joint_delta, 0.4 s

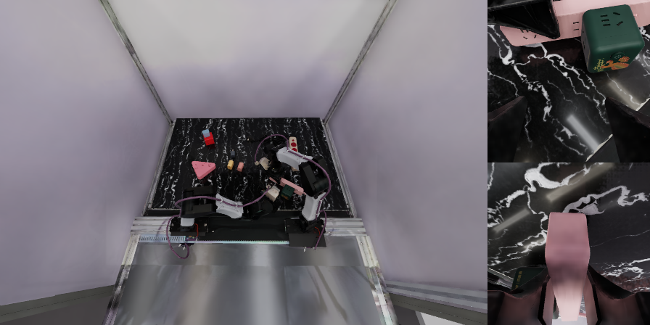R joints 28 107 71 -59 -1 -30, 252 -189 38, -9 -3 -100, 84 -53 -6, 27. L joints -85 110 51 29 -41 -20, 148 -133 59, 72 -59 -38, -64 -77 -2, 86. Camera -168 -2 964, 50 2 -86, 1 -100 -2

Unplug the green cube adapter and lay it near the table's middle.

R514522536511511563473 L487537559472468482501
